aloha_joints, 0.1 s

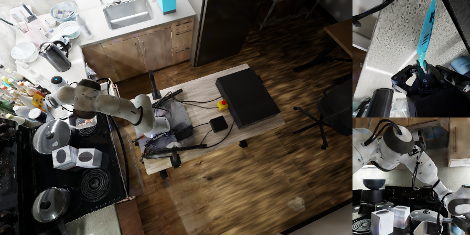R joints -12 43 -30 -100 47 153 -17, 566 -471 7, 28 -19 -94, 77 62 11, 19. Camera -43 474 1254, -13 -36 -93, -94 35 0
[-0.207, 0.750, -0.524, -1.749, 0.812, 2.668, -0.303, 0.21]

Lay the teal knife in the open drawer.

[-0.157, 0.598, -0.579, -1.918, 0.782, 2.632, -0.282, 0.00]
